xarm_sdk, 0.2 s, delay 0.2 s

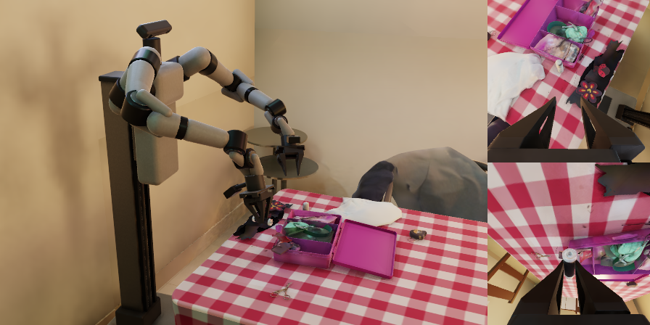R 463 -255 123, 26 -16 -95, 22 97 -10, 18. L 455 110 136, 28 -58 -76, -90 -43 0, 42. Camera 906 -1659 837, -32 88 -34, 94 34 0
right.set_servo_cartesian([462.8, -254.8, 122.8, -173.9, 16.5, 168.9])
right.set_gripper_position(171)
left.set_servo_cartesian([455.5, 110.4, 136.2, 179.7, -40.1, -64.2])
left.set_gripper_position(395)

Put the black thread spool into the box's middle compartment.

right.set_servo_cartesian([535.5, -185.3, 104.7, -171.0, 16.0, 183.6])
right.set_gripper_position(114)
left.set_servo_cartesian([455.3, 110.5, 136.1, 179.7, -40.1, -64.1])
left.set_gripper_position(400)
